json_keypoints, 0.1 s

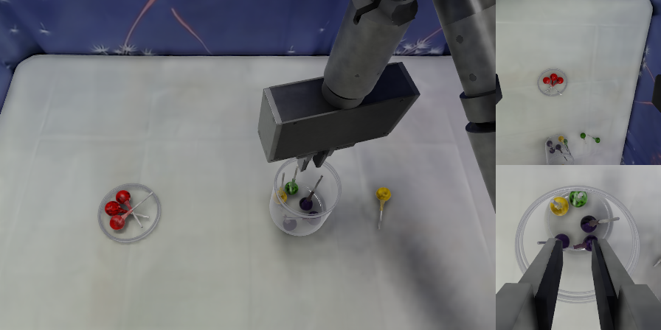R 506 -77 154, 2 2 -100, 24 -97 -1, 15. L 456 384 415, 28 -2 -96, 96 0 28, 80. Camera 279 29 601, 45 -4 -89, -3 -100 3
{"right": {"points": [503.8, -79.7, 274.3, 502.0, -60.3, 154.6, 510.4, -94.4, 154.1]}, "left": {"points": [422.5, 386.2, 530.5, 504.2, 384.3, 429.4, 408.2, 383.9, 401.3]}}

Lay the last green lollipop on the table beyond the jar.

{"right": {"points": [508.8, -80.3, 251.3, 507.5, -61.1, 131.7, 515.0, -93.1, 131.0]}, "left": {"points": [420.8, 386.2, 528.9, 502.4, 384.4, 427.7, 406.4, 384.0, 399.7]}}
